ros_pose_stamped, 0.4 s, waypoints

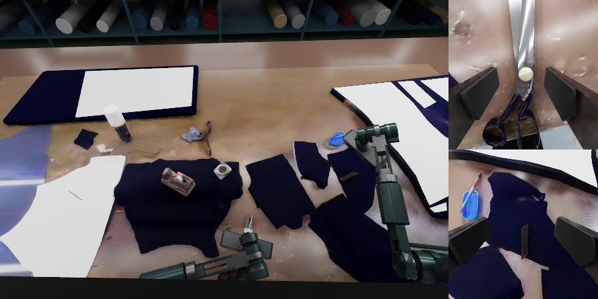R 626 -558 142, 29 -54 -79, -89 -46 -1, 80. L 304 -66 34, 17 -4 -99, -24 -97 0, 53. Base. Head 0 52. Camera 111 1 844, 62 1 -79, 2 -100 0
right_pose: {position: {x: 0.6256, y: -0.5576, z: 0.1420}, orientation: {x: 0.806, y: -0.494, z: 0.279, w: 0.166}}
right_gripper: {position: 0.0800}
left_pose: {position: {x: 0.3041, y: -0.0663, z: 0.0344}, orientation: {x: 0.989, y: -0.119, z: 0.085, w: 0.012}}
left_gripper: {position: 0.0531}
base: {forward: 0.0000, left: 0.0000, turn_left: 0.000}
head: {pan: 0.009, tilt: 0.906}

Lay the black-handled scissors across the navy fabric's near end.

right_pose: {position: {x: 0.6255, y: -0.5575, z: 0.1427}, orientation: {x: 0.806, y: -0.494, z: 0.279, w: 0.166}}
right_gripper: {position: 0.0791}
left_pose: {position: {x: 0.2987, y: -0.0677, z: 0.0177}, orientation: {x: 0.985, y: -0.117, z: 0.123, w: 0.018}}
left_gripper: {position: 0.0525}
base: {forward: -0.0002, left: 0.0000, turn_left: 0.000}
